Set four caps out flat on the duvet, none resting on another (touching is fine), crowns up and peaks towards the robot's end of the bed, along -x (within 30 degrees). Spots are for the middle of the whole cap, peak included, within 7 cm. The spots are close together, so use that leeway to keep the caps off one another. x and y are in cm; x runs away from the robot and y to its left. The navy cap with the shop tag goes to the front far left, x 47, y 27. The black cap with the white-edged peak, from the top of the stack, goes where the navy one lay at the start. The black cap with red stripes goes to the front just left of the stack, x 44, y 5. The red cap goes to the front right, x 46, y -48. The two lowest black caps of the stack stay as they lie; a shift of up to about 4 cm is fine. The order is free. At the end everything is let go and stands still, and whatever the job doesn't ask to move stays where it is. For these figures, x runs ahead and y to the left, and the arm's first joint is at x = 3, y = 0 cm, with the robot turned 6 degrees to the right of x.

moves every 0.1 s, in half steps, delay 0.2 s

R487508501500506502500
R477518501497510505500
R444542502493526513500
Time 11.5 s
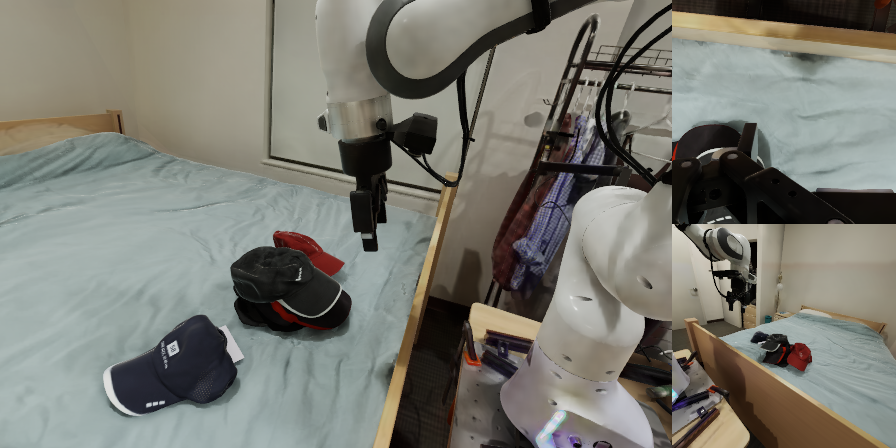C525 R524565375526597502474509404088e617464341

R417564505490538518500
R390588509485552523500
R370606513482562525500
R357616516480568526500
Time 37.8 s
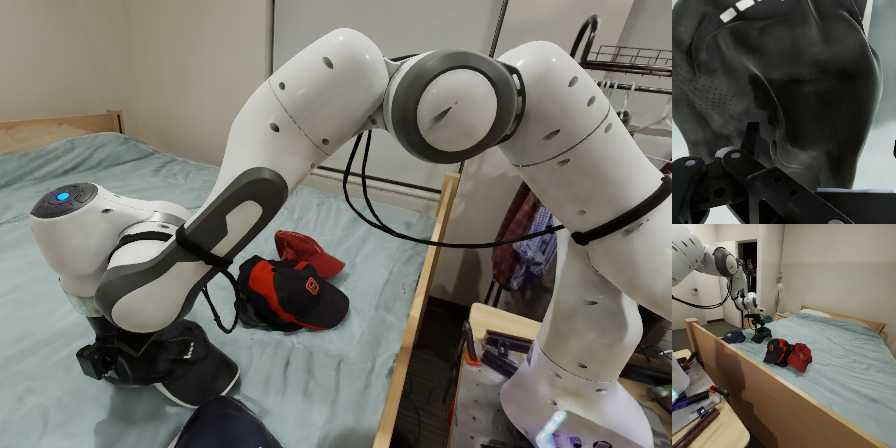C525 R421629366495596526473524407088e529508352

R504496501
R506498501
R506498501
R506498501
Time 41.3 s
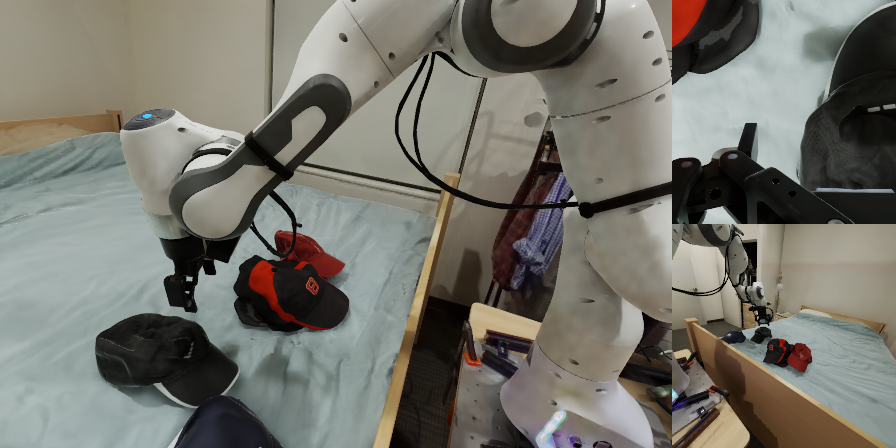C525 R452607391507597523498523403088e550483362

R648482602490462488500
R645486605490462488500
R630488598492466490500
R616490590493468492500
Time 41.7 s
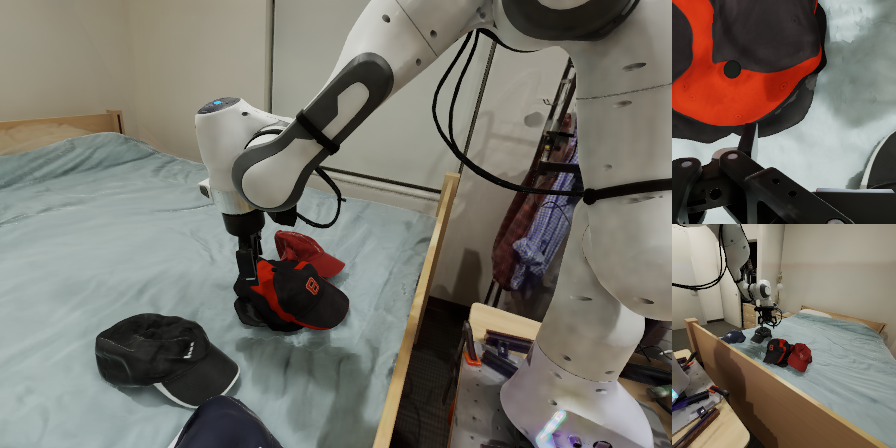C525 R474604408514597520517518403088e561476366

R584492565495474495500
R558494543496480499500
R528496520498486502500
R509496508499490504500
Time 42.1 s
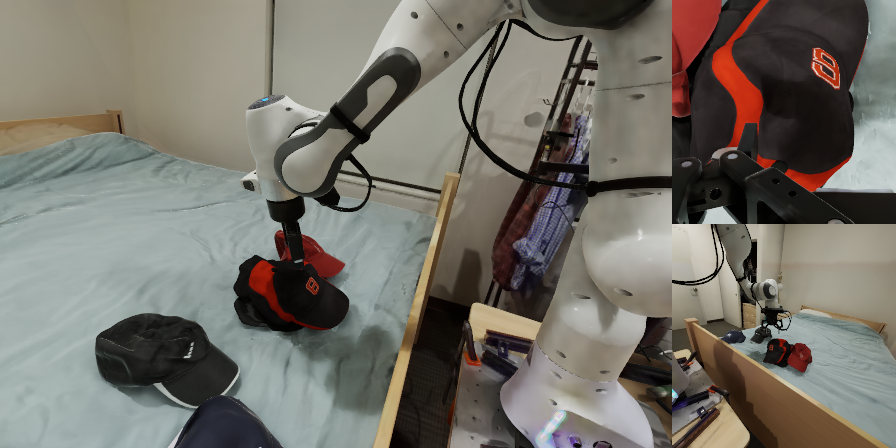C525 R491603421518597518530513405088e568472368

R497498503501494506500
R493498503501496506500
R493498505501496506500
R493500505501496506500
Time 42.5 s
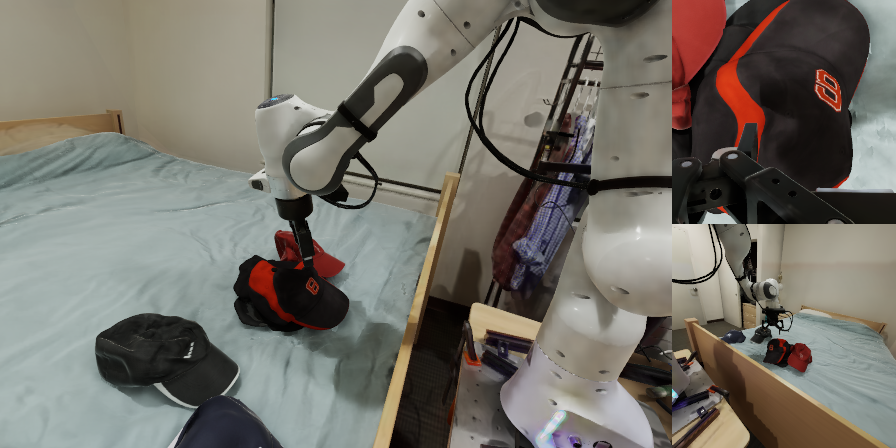C525 R493602421518597518532512406088e570471368

R495500503501496504500
R499500504
R501498504
R501498504
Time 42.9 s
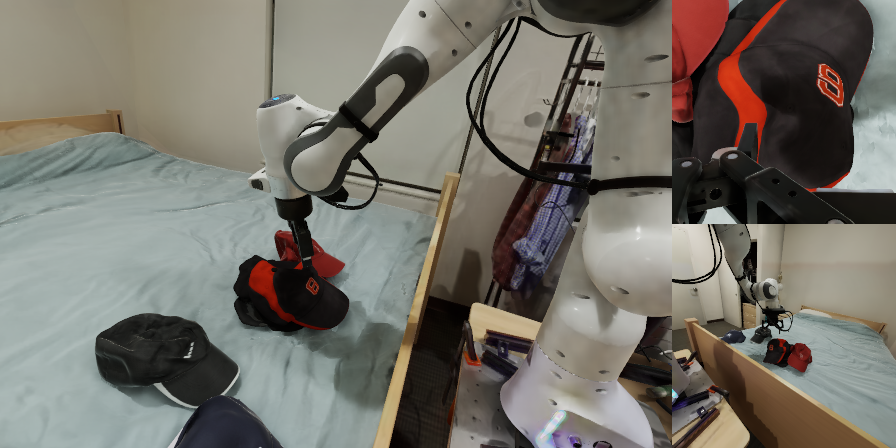C525 R492602421516597519533513406088e570471367

hold
hold
hold
hold
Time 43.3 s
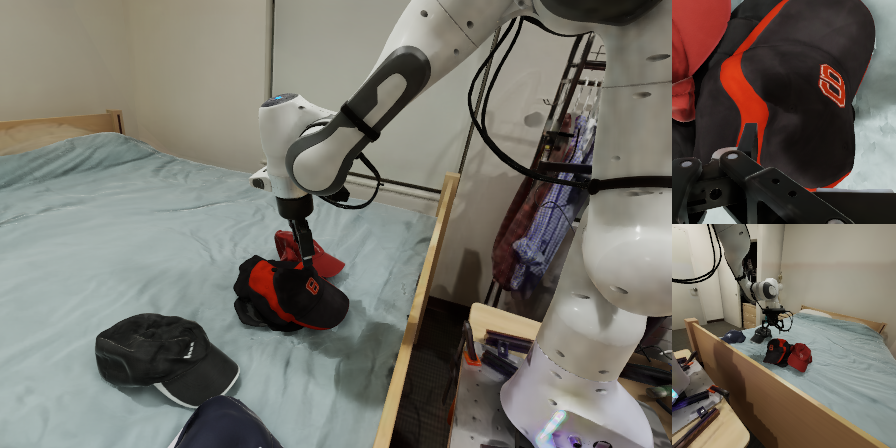C525 R492602422515597519533513407088e571471367

R491516502500500502500
R485532503
R480560506
R477586511498502502500
R481596514
R484596519
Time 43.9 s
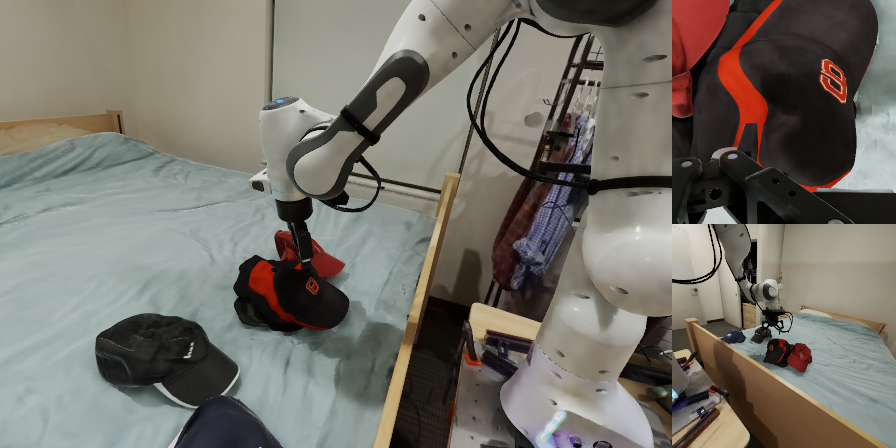C525 R490606421513597518534513407088e569472369

R488582520
R487566522
R486550519
R486540517
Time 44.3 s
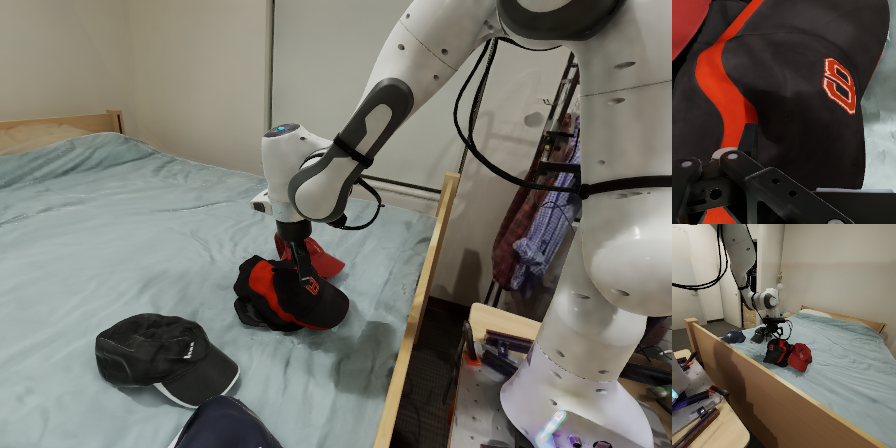C525 R491618422513598517534511407088e563476372

R486532515
R486528515
R485524513
R485520513
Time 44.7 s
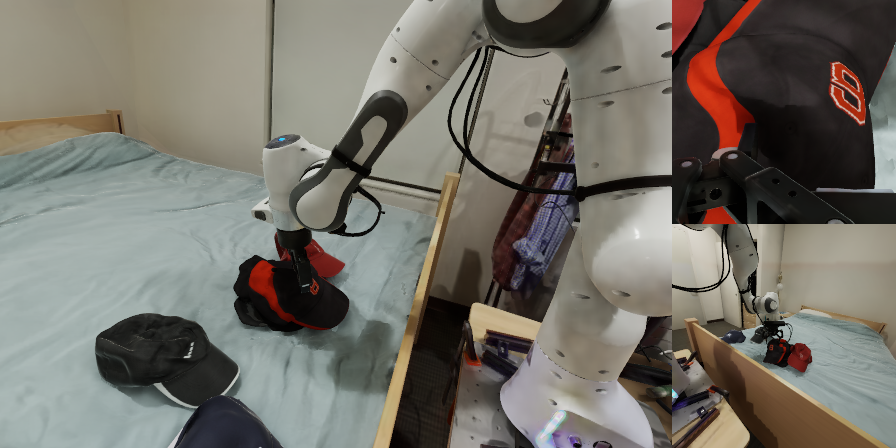C525 R491621423513598517534511407088e561478374

R485516511
R485516511
R485514511
R488514510
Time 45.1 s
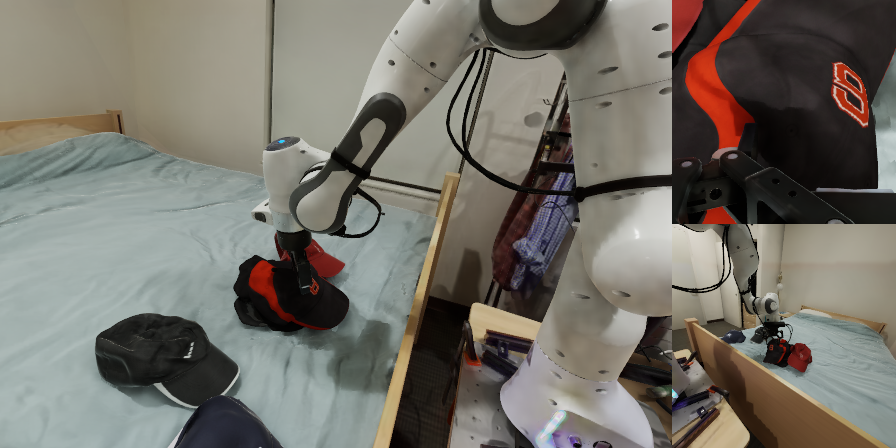C525 R491622423513598517534512407088e560479375

R492512507500502498460
R495506503500500500460
R500502500500500500460
R500498500500500500460
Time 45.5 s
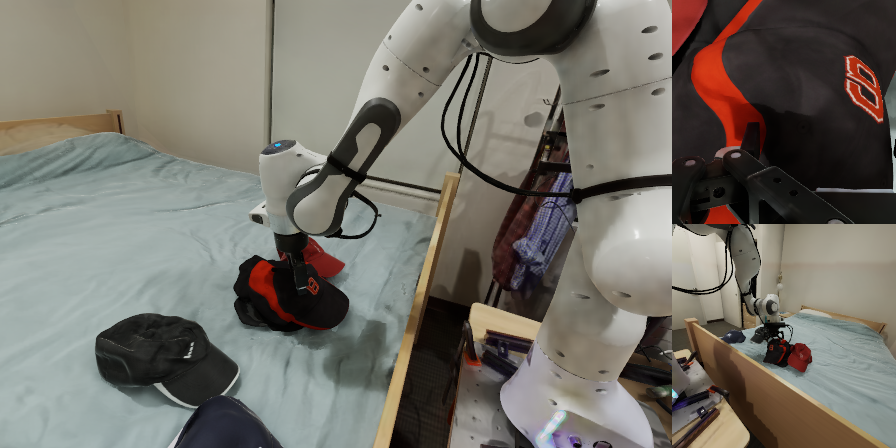C525 R489624425514598518533512406080e559480376

R500498500500500500460
R500498500500500500460
hold
hold
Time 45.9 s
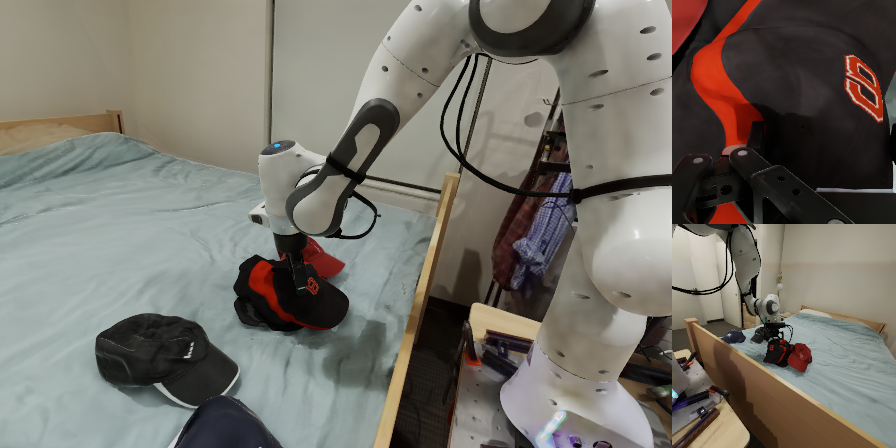C525 R489624425514598518533512406080e559480376

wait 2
R500486500
R500474500
R502444498
R505416497
R508410493
R510412490
R515438487
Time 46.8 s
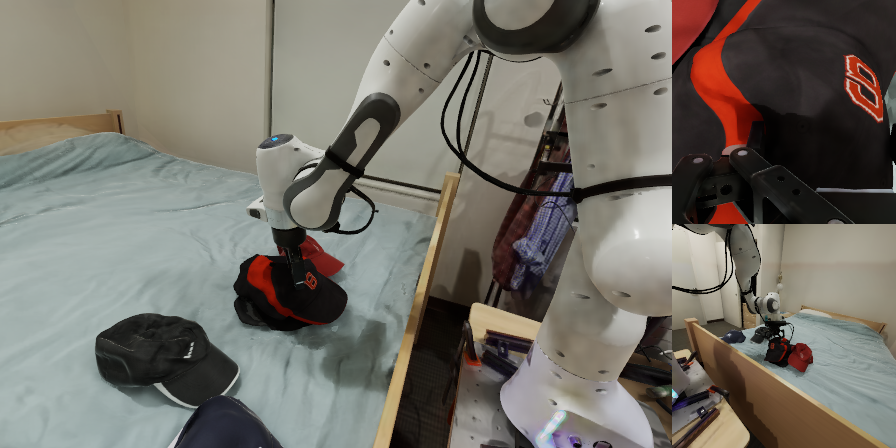C525 R488618426513597519532514406080e561479374

R516462483494498499490
R518482481492498498490
R519490479492498498490
R516490481492498498490
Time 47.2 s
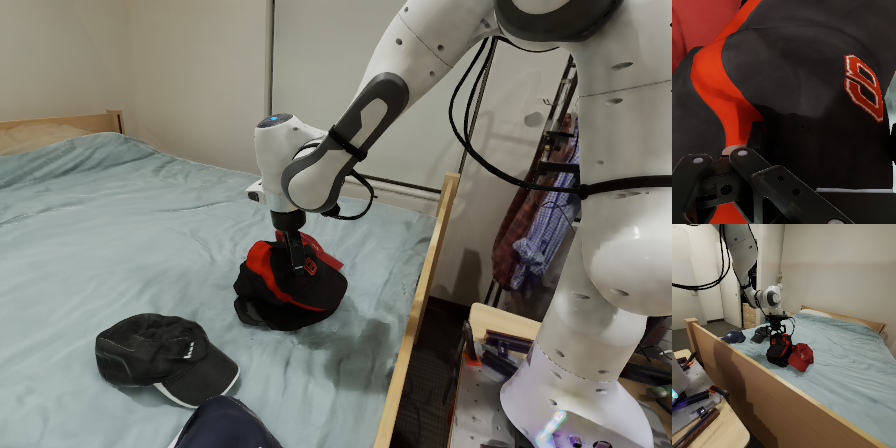C525 R487611427513597520531515406080e564476373

R516490481492496498490
R514490483494496499490
R513488488
R510490492
